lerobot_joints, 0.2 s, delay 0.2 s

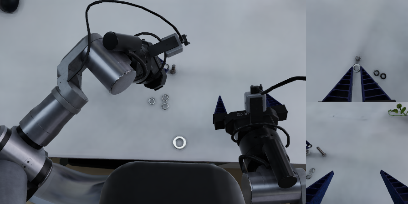R joints 24 -12 7 -136 -12 50 -94, 343 -218 118, 80 12 -58, 16 -99 1, 103. L joints -41 19 -32 -87 43 72 111, 422 -28 82, 23 -49 -84, -90 -43 0, 18. Camera 132 -5 1137, 18 0 -98, 3 -100 0
{"right_j1.pos": 23.8, "right_j2.pos": -11.7, "right_j3.pos": 7.0, "right_j4.pos": -135.8, "right_j5.pos": -12.2, "right_j6.pos": 49.8, "right_j7.pos": -94.4, "right_grip.pos": 100, "left_j1.pos": -41.5, "left_j2.pos": 19.5, "left_j3.pos": -32.5, "left_j4.pos": -87.2, "left_j5.pos": 43.3, "left_j6.pos": 71.9, "left_j7.pos": 110.7, "left_grip.pos": 17}

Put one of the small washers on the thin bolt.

{"right_j1.pos": 23.8, "right_j2.pos": -11.7, "right_j3.pos": 7.0, "right_j4.pos": -135.8, "right_j5.pos": -12.2, "right_j6.pos": 49.8, "right_j7.pos": -94.4, "right_grip.pos": 100, "left_j1.pos": -43.7, "left_j2.pos": 16.9, "left_j3.pos": -33.2, "left_j4.pos": -83.5, "left_j5.pos": 42.3, "left_j6.pos": 71.1, "left_j7.pos": 110.2, "left_grip.pos": 5}
